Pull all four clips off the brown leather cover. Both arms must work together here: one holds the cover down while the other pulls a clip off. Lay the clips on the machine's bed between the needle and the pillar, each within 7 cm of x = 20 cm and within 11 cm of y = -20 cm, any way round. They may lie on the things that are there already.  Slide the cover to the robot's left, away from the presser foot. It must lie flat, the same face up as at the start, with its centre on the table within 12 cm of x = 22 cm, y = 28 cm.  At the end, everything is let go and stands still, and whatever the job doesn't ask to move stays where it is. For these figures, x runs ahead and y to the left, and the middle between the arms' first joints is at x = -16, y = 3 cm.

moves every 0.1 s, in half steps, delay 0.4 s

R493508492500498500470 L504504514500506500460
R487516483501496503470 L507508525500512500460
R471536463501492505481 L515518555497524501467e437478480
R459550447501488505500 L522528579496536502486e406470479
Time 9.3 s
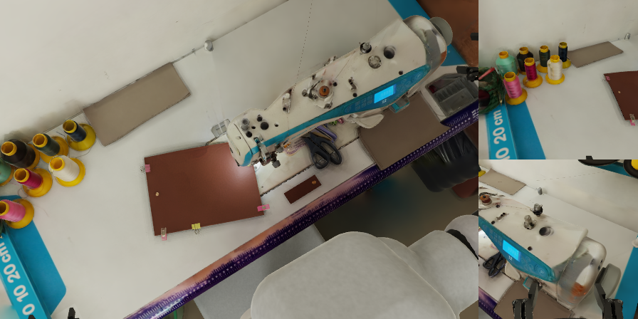C576 R609703354428559537546500589071e651670249 L410733230488559580599500515071e492705146

R444566429501484507500 L532538594495544501495
R435578419502480508500 L529538602495546501500
R429580414501480510500 L528534608496548502500e362480536
R424578415501480510500 L526534607496548502500e357470550
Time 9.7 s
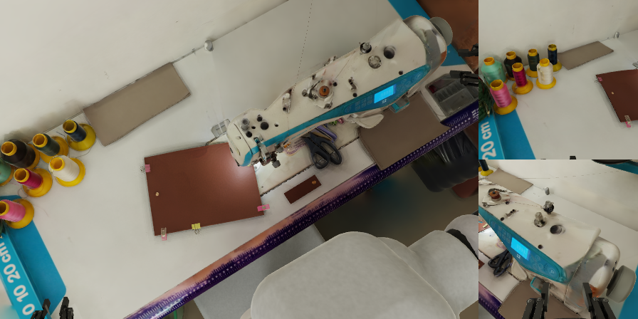C576 R606706350426558535543500591041e651672247 L411735236494558581600501507030e487704145

R417574420502486508500 L527538603494548503500
R410570423501492507500 L524534603495546504500
R402562426499498506500e477512455 L522530607498546503500
R397558430499504506500 L521528609498546503500e418506640
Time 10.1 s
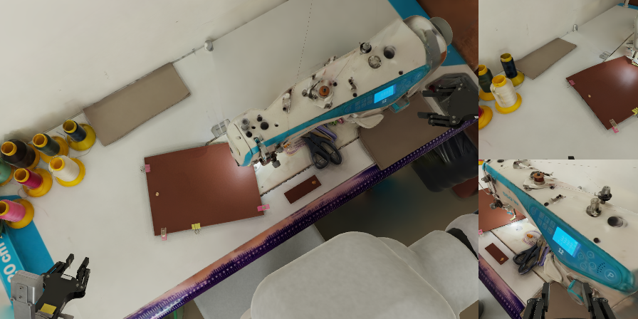C576 R592723332419553524528499596041e648676237 L419743260523561576595501470025e460701150

R393554430499506506500 L520526615498546503500e438508658
R389552432499506506500 L519526612498546503500
R387550436501506507500e459536458 L525530606499544502500
R386548437501506507500e456542461 L525534593499542502500
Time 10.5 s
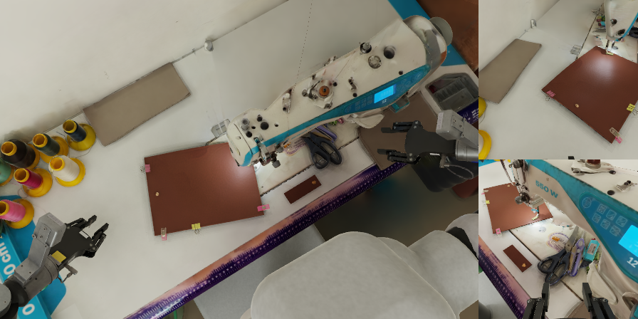C576 R574738318416550522524499597041e643680229 L425752280546564561579501439025e438700171

R381540442501508507520 L511536550495530504500
R379534442498506508520 L501532523496518507500
R376524448498506508512 L499518506497508505500
R373518453499508506500 L501504503
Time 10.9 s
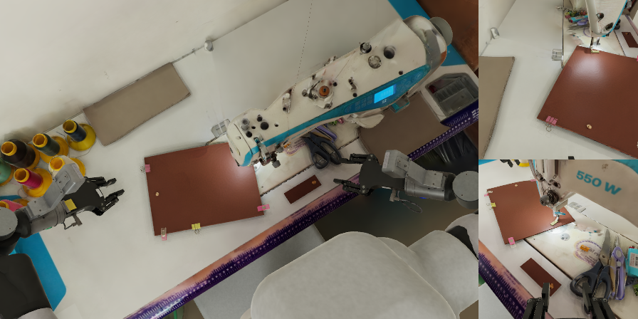C576 R552751304417549526529499596041e637685220 L432759300564564542555500416025e429699201

R369510460501508507500 Le492482507
R367506466501506507500 Le490480506
R372504482499504506500 L494504494
R376500496e448570535 L497502498
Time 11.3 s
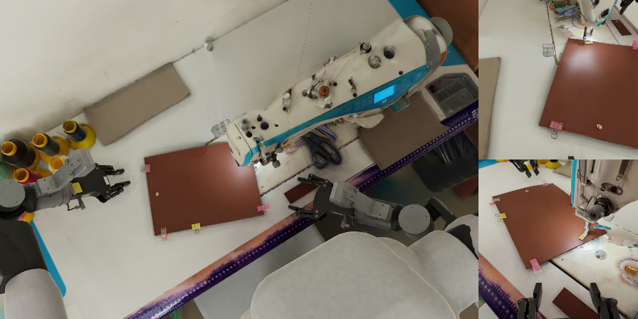C576 R529759293417547530534499594060e627694215 L433764305566567533545500411025e427693217

R380498512499502502500e450576555
R382498518501498498500
R427492516e463548545 Le493484505
R427490523e463546553 Le493486505
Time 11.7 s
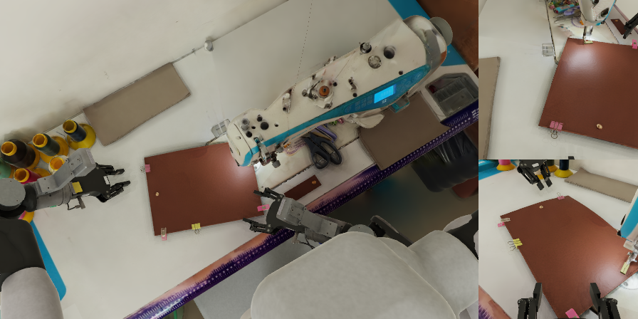C576 R503761288417545534538500592060e614705214 L433764305566567533544500410025e426690217

R454502513e479532545 L495502497e498494503
R475492507e496518535 Le499498502
Re514508529 Le499498502
R455504514499498497500 L504500500
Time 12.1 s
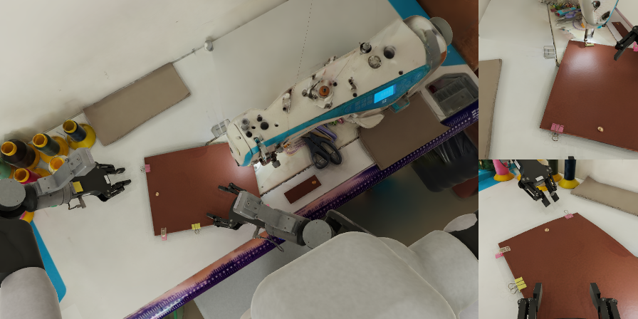C576 R485762291418546534539500592060e605716223 L433764305567567533545500411025e426689217

R422506532498498492500
R409494547496500491500
R434492539497500494500e443530569
R456490528499500497500e471520567
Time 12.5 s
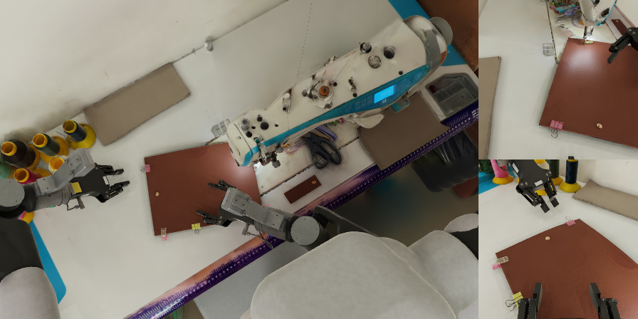C576 R480761292418545534538500592060e604720230 L433764305566567533545500411025e425689218

R484498516
R494498506 Le497490505
Le497492505
L497502498
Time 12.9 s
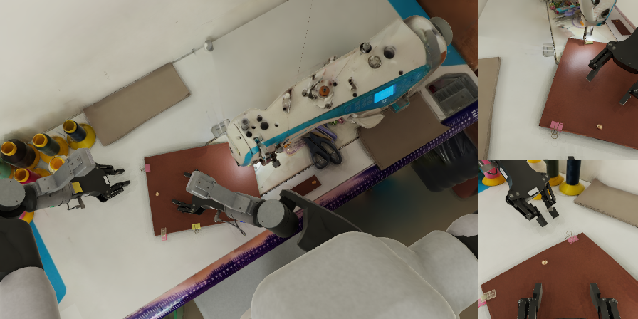C576 R465763299421552532538502592060e590727240 L433764305566567533545500411025e425689218

hold
hold
hold
hold
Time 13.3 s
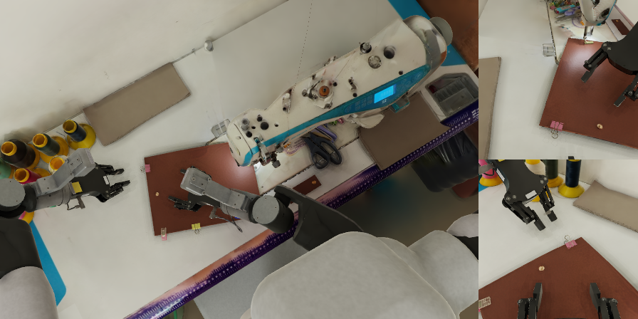C576 R464762300421552532538500592060e589728244 L433764305566567533545500410025e425688218

hold
hold
R505502491499496497500 L509504505
R511502481499490497500 L517510510
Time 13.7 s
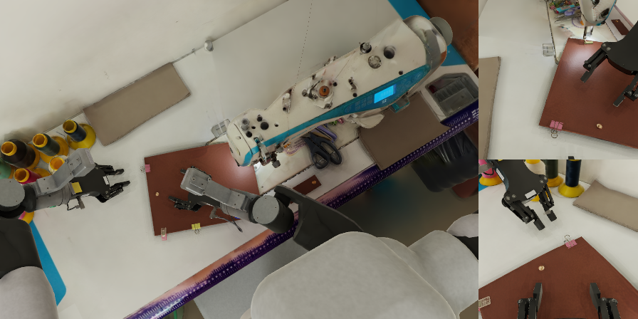C576 R464762300421553532538500593060e589728244 L433764305566567533545500410025e425688218

R516506468499486497500 L532516516
R523516460499484495500e541496528 L541522521
R515520474498490496500e529498526 L535518515
R506518497 L525512509
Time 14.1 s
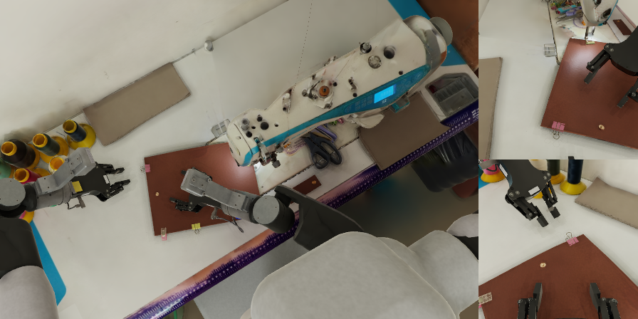C576 R464763299421554530536500593060e590728245 L433765306566567534545501411025e425688218

R500514500 L518508505e498492508
R500516500 L518506505e496490507
R500508500 L511504501499502502490
R501506498 L510500503500500500490
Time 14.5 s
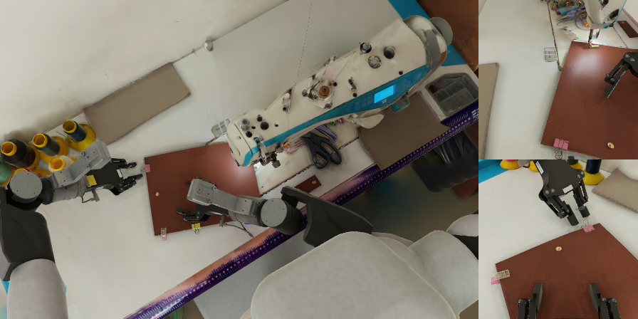C576 R467766293420556523528501596060e595728248 L439768310566567534545501411025e427689220

R501506498e505500512 L508500502498500499479
R501506498e505500512 L502500501500500500483
R503506499 L503500499500500500493
R503504499 L503500499500500500493
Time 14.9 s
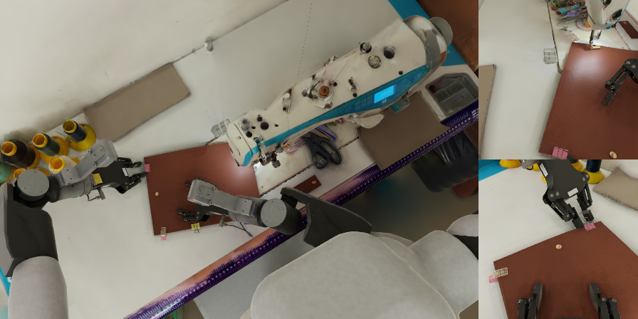C576 R467767293420555523528500596060e595728249 L442769311566567533545500411019e426688221

R503504499 L503500499498500499493
R503506499 L495500497
R503504499 L489500496
R503504499 L478500494
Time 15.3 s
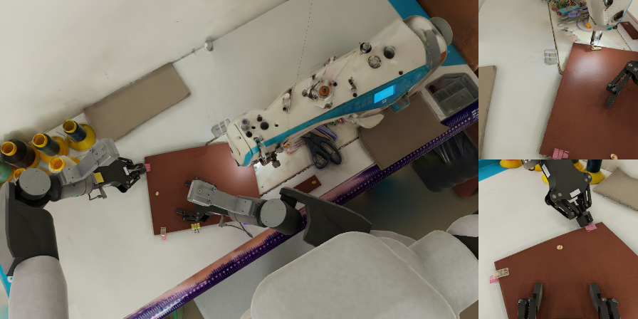C576 R467767293420555523528500596060e596728250 L443769311566567534545500411008e426688222

R503504499 L469498494
R503504502 L467496497
R502504501 L475494500
R502486501 L483486502e494482506
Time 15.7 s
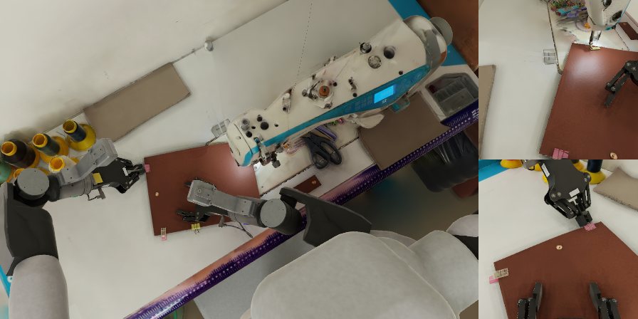C576 R467767293420555523528501596060e596728250 L442769311567567533544499410008e427689222

R502468501e505500515 L488478500e487476499
R499470502e505500515 L489488496
R493478501 L492496498
R494488499
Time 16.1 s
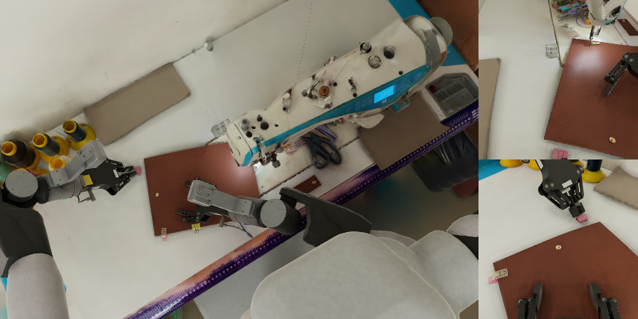C576 R467768293420556523528501596060e596728250 L437768310567567533545499411008e427688224

R494490499
R496490500
R495488501
R496490500
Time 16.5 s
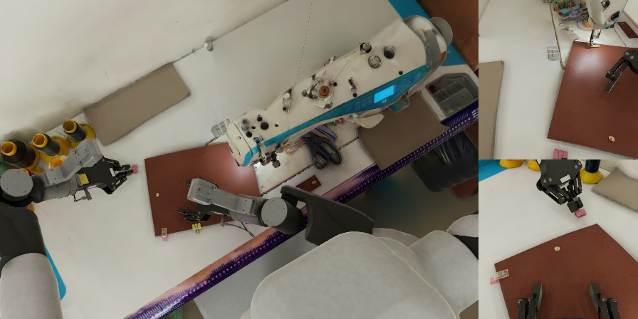C576 R468765293421557523528501596060e597728252 L436765310566567533545500411008e426685224

R496494500
hold
hold
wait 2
R507494495502498501500 L500486500503496499493
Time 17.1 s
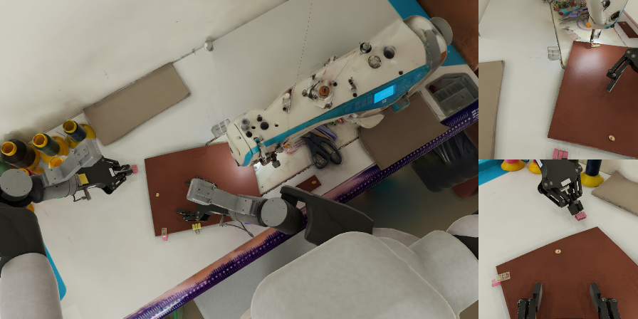C576 R468764293420556523528500596060e597728252 L435765310566567533545500411008e426685224

R516486488 L503472499504492498493
R548492484501498505500 L531470490507484495493
R575498481501496507500 L561474482509478492493
R610510477501494505500 L600488458510474487493
R624506476502494508500 L623494450511468488493
R635510480501494505500 L639500441511468485493
R636510488503494506500 L641498442511468485493
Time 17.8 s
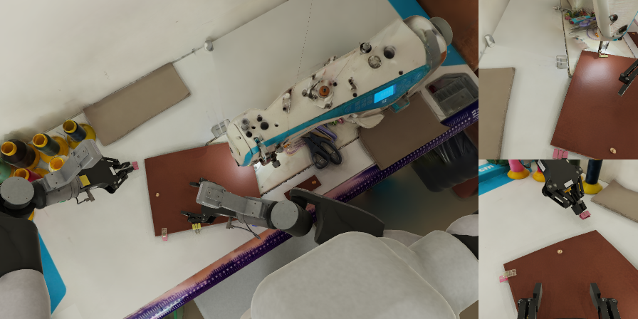C576 R470760292418552523527500596060e601726251 L437761310564565541552502415008e422683216

R633508505 L641502442509468484493
R633512516 L643500443512468484493e524534445
R627506531e565406503 L645502460512466484493e535560467
R625506539e552412502 L647502476511464481493
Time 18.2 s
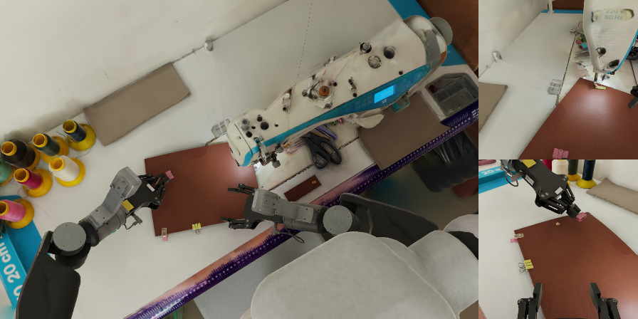C576 R493759288413545520523501597060e625714248 L458759304556556562572505430008e420681193

R625506548 L644502502508482486493
R623508547 L638506516502498492493
R622508549 L613506544
R622508549500502496500 L609508555503502495493e569584549
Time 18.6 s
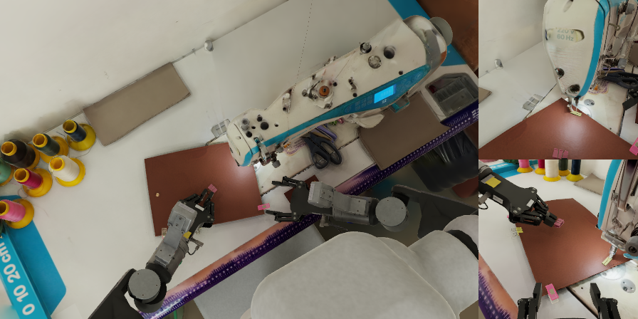C576 R521758293411542520522500598060e643692250 L486759295538543582590504457008e425689183

R607506543e508464486 L602506563e579580547
R592506536e504480481 L598508563
R564504529 L578506556504498498493
R542504519 L561506546
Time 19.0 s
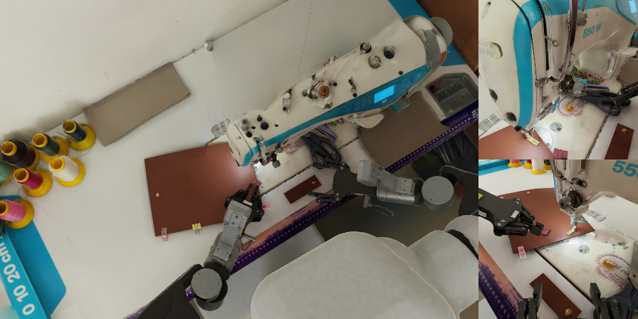C576 R544758304411542520522500598060e650678252 L511761301536540584592501460008e435706192

R519502506 L539510532
R508502502e496512479 L524508523e530516512
Re493516475 L513510521e525512509
R501500505 L510512522
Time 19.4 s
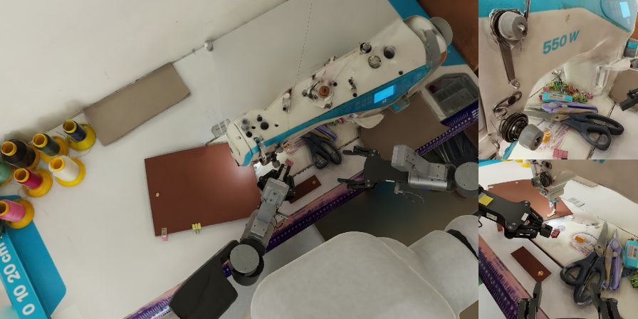C576 R560758311412543521523500597060e651674250 L529763313536538585592500461008e449718201

L509510521
L507508520
Re494510483 L504504514501500498514
Re493514480 L501500507500500500512
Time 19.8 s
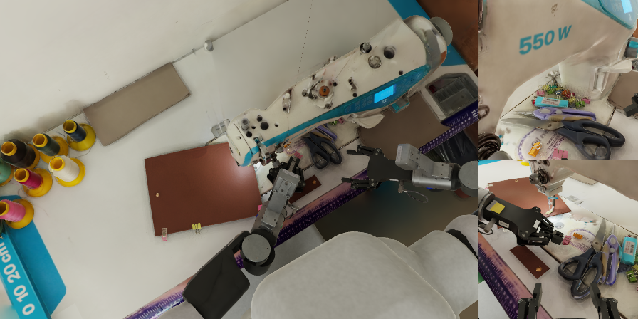C576 R561758311412543520523500597060e650675247 L533765317536538585592500461008e455721205

R501498503 L499500502500500500509
L501496503
L501496503
L501496503
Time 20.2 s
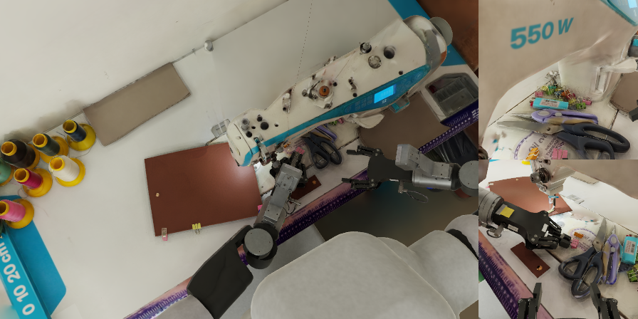C576 R562758311412544520522500597060e650676246 L535768320537538585592500460014e457722208

hold
hold
hold
hold
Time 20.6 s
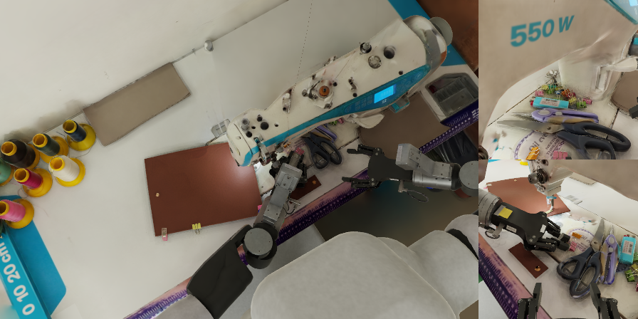C576 R562758311412544521523500597060e649677245 L535768320537538585592500460019e457722208

R487500495 L496492491
R475502488 L492486482500498500500
R452502475 L480480463499496502506
R438502467 L473476450497496501506
R430498465499498502500 L453482437497494501500
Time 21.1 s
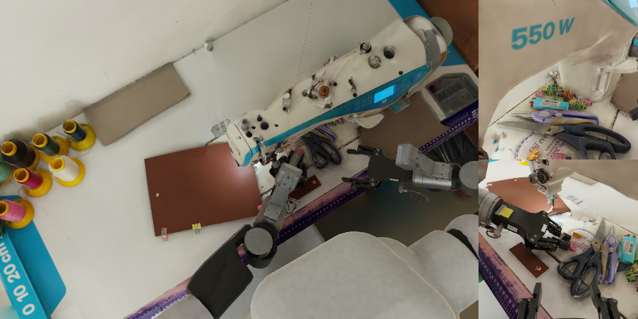C576 R562758311412544521523500597060e649677245 L535767320537538585592500460019e457722208

R429498464 L438490428497494501500
R429498464e484532484 L424496422497494501500e459464410
R429498464499498502500e482536483 L420496422497492501500e461458407
R429498467 L419500419496492500500
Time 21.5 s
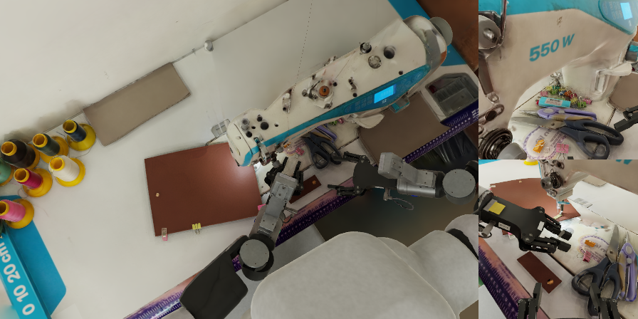C576 R552759306413544521523499597060e648680243 L530762313534538586593500463024e452719201

R429498467 L420498422496492502500
R429498464498498503500 L416500425496490502500
R428496466 L414502428497488501500
R428498466 L411508431496482502500e484438436
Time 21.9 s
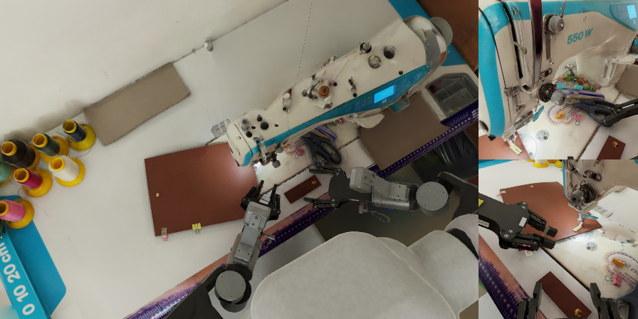C576 R540760300413545519521499598060e646685241 L517761300530539587594500467024e444713186

R428498466 L409510434495476501500e492444440
R444496473501498503500 L410512435496474500500
R458494481 L408512439496476500500
R480498491 L407514440495476501500
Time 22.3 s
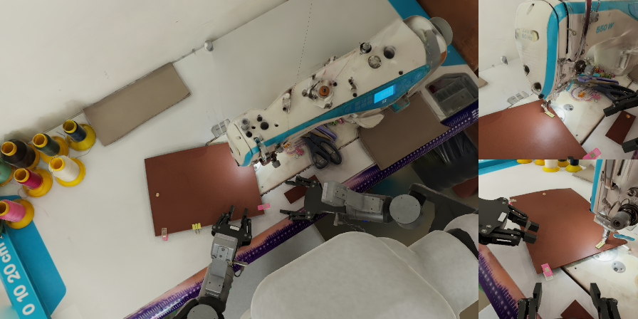C576 R524761292413545518521500598060e641693240 L498760284522540589597500476024e435699172

R492498498 L405512441496474502500
L414514444496476500500
L422514447495480501500
L446508462496486502500e500474484
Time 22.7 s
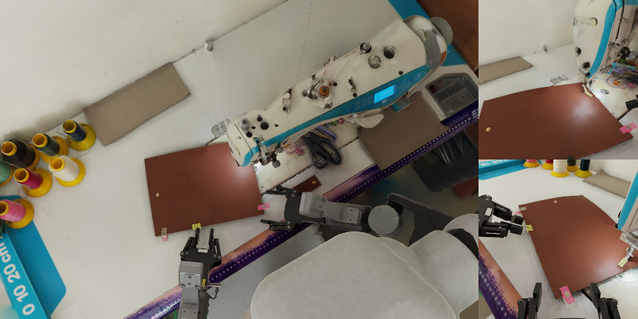C576 R515760287412544518520499598060e637699239 L481761274508541591600499492024e433689164

L465508476497492501500e502486488
L485504487
L495502493
hold
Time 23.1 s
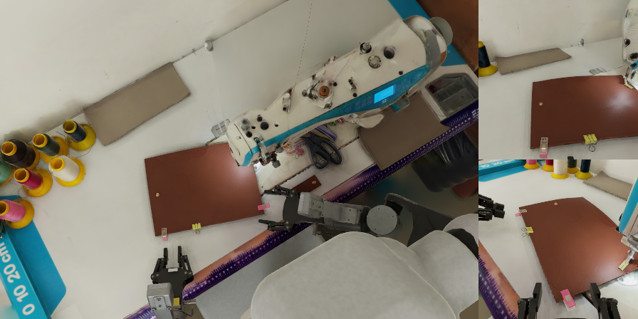C576 R514760287412544518520499598060e637699239 L461763263490543590599500511024e431680161

hold
hold
L500506509
L498510520500504500500
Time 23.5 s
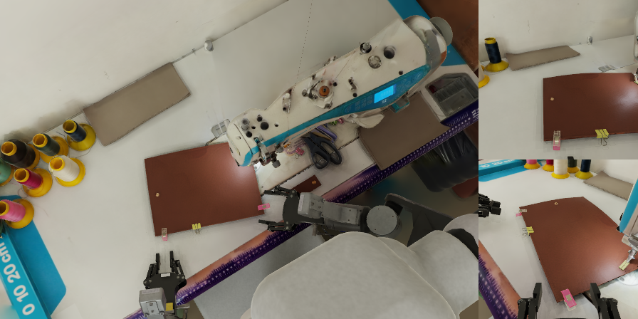C576 R514760287412544518520500598060e637699239 L458764260488544589599500513024e431678159

L494516535500506500500
L489520544501508503500
L492514539
L491510527
L498506520
L497504517
